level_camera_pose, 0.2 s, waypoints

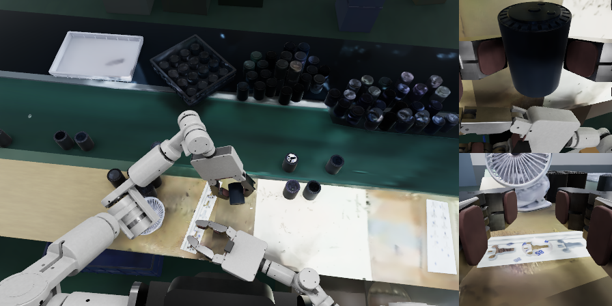R -124 1216 322, -89 6 44, 45 4 89, 55. L 47 1181 459, 35 92 -17, 93 -36 -4, 38. Camera 1278, 1 88 48, 100 -1 0
R469804330411506544545504589055 L512795365535592483593464496038

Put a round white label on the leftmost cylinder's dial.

R469804330410505544544504590057 L519794368551586500579453460026
